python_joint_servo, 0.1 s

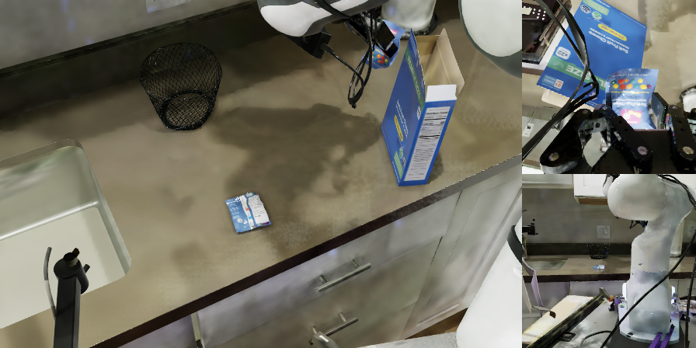R joints 33 4 -16 -118 -40 106 104, 538 9 253, 4 -65 -76, 94 29 -20, 55. Camera -243 352 824, 66 -11 -74, -16 -99 0
arm.servo_j([0.574, 0.067, -0.272, -2.055, -0.704, 1.852, 1.815])
arm.gripper.move(0.055)

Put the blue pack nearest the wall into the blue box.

arm.servo_j([0.600, 0.058, -0.270, -2.010, -0.848, 1.681, 1.970])
arm.gripper.move(0.015)
